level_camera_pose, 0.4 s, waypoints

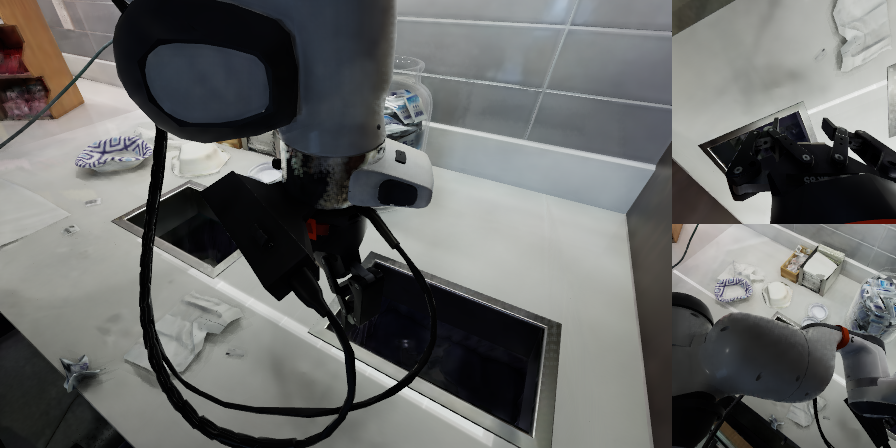R -11 320 260, -3 100 1, -58 -2 82, 78. Camera 381, -1 61 79, 100 1 0
R497580315497600501442498582078

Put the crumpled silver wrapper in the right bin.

R460578307499600500494500600078
